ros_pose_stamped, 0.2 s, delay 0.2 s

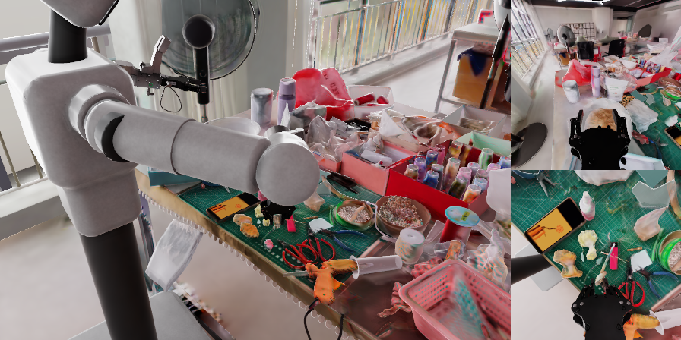R 371 -216 57, 12 18 -98, 82 -57 0, 21. L 469 331 265, 93 -26 -26, -28 -96 -2, 70. Camera -171 -846 713, 51 69 -51, 80 -60 0
right_pose: {position: {x: 0.3710, y: -0.2163, z: 0.0570}, orientation: {x: -0.880, y: -0.462, z: -0.096, w: 0.051}}
right_gripper: {position: 0.0211}
left_pose: {position: {x: 0.4690, y: 0.3313, z: 0.2646}, orientation: {x: 0.785, y: -0.116, z: 0.604, w: 0.079}}
left_gripper: {position: 0.0702}

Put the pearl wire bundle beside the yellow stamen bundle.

right_pose: {position: {x: 0.3667, y: -0.2197, z: 0.0399}, orientation: {x: -0.878, y: -0.466, z: -0.094, w: 0.050}}
right_gripper: {position: 0.0000}
